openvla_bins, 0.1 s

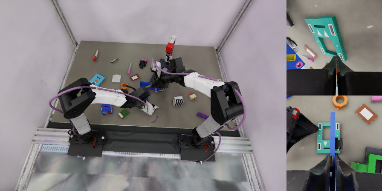R 55 -64 895, -84 10 54, 23 -82 52, 8. L -34 13 947, 28 -2 96, -44 89 14, 0. Camera 869, 2 -49 -87

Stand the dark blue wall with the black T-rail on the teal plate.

124 129 132 127 129 128 0 128 128 128 128 128 128 0
